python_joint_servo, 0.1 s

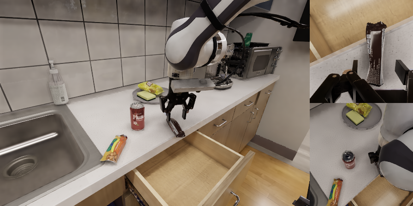R joints -3 25 -2 -110 1 135 19, 621 -52 241, -1 0 -100, 45 89 0, 62. Camera 301 363 545, 66 -62 -42, -67 -74 2
arm.servo_j([-0.053, 0.441, -0.033, -1.922, 0.020, 2.357, 0.329])
arm.gripper.move(0.062)

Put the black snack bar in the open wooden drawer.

arm.servo_j([-0.054, 0.455, -0.032, -1.915, 0.026, 2.359, 0.332])
